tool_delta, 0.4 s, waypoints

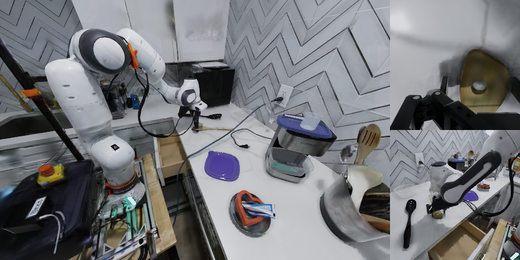R 8 506 742, 10 100 0, 1 0 100, 80. Camera 515, -1 57 82, 100 2 0

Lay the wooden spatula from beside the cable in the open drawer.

R498503503500507501501
